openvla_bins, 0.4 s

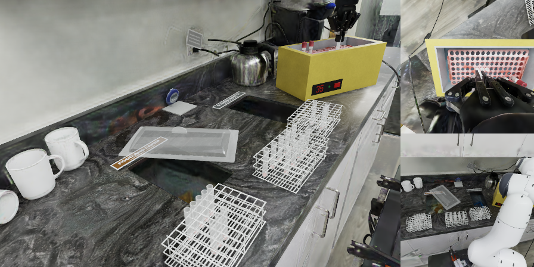R 521 -356 1024, 7 87 49, -93 23 -28, 12. Camera 414, -7 -87 -49

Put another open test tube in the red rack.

128 135 131 128 128 128 0
